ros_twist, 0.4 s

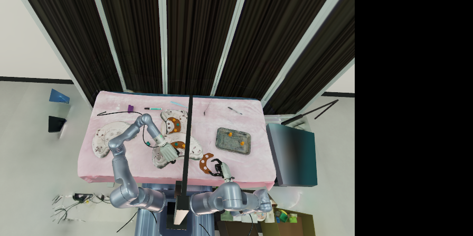R 266 -220 64, 26 95 -15, 95 -22 21, 64, tips -24 82 131, -37 138 141, -40 79 98, -50 82 79, -68 78 74. L 306 42 179, 39 -21 -90, -87 -42 -27, 82, tips -8 74 133, 4 146 142, 15 78 86, 28 81 72, 46 79 68. Camera -146 24 1382, 51 0 -86, 4 -100 3

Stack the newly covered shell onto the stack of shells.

right_twist: {linear: {x: 0.033, y: 0.018, z: -0.003}, angular: {x: -0.41, y: -0.10, z: 0.55}}
right_gripper: {position: 0.069}
right_thumb: {thumb_x: 0.000, thumb_y: 0.000, thumb_z: 0.000}
right_index: {index_x: 0.000, index_y: 0.000, index_z: 0.000}
right_middle: {middle_x: 0.000, middle_y: 0.000, middle_z: 0.000}
right_ring: {ring_x: 0.000, ring_y: 0.000, ring_z: 0.000}
right_little: {little_x: 0.000, little_y: 0.000, little_z: 0.000}
left_twist: {linear: {x: 0.115, y: -0.063, z: 0.012}, angular: {x: -0.01, y: -0.01, z: 0.71}}
left_gripper: {position: 0.066}
left_thumb: {thumb_x: 0.000, thumb_y: 0.000, thumb_z: 0.000}
left_index: {index_x: 0.000, index_y: 0.000, index_z: 0.000}
left_middle: {middle_x: 0.000, middle_y: 0.000, middle_z: 0.000}
left_ring: {ring_x: 0.000, ring_y: 0.000, ring_z: 0.000}
left_little: {little_x: 0.000, little_y: 0.000, little_z: 0.000}
